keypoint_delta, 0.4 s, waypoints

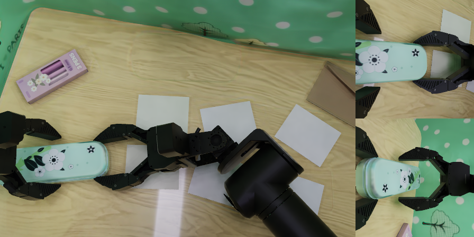R -159 752 146, -94 34 -8, -8 0 100, 71. L -238 749 141, 50 87 4, 8 0 -100, 92. Camera 766, 0 96 30, 100 0 0

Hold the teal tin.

R501500500497500540503500460 L498500505499499504500499495
